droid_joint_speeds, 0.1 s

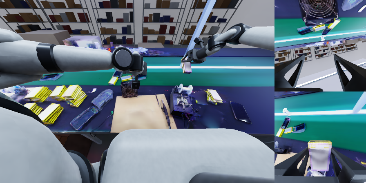R joints -79 60 -64 -78 101 45 -2, 602 -299 247, 61 26 -74, 15 -96 -22, 60. L joints -79 58 -75 -136 -70 -6 -82, 490 84 251, 80 24 -55, -17 97 19, 85. Torso joints 520. Base. Camera 65 61 494, 70 -1 -72, -1 -100 0

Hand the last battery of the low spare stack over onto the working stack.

[0.06, -0.55, 0.12, 0.16, 0.09, -0.30, 0.42, 0.78, -0.29, -1.09, -0.34, 0.55, -0.05, 0.36, -0.54, 0.04, 0.000, 0.000, 0.000, 0.00]
